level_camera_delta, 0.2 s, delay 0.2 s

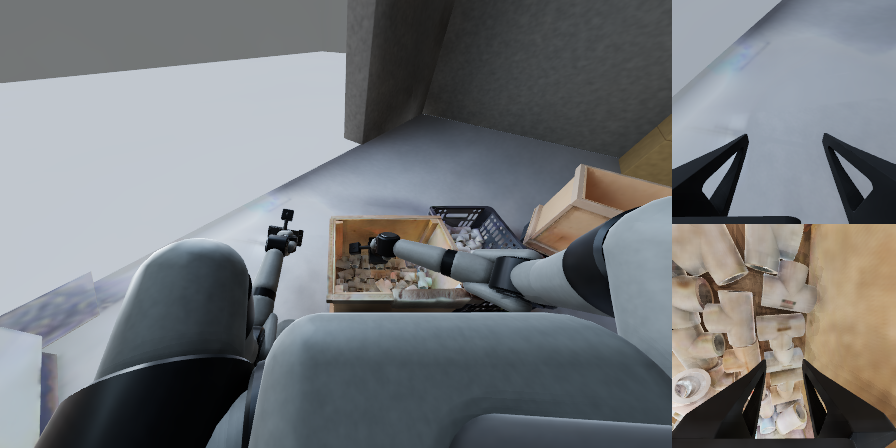R 159 668 438, 2 98 21, 5 -21 98, 44. L -212 618 530, -11 65 75, 98 20 -3, 89. Base. Camera 740, 0 72 69, 100 0 0

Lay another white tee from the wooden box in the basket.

R497520505500500500501 L500500500 B500500500
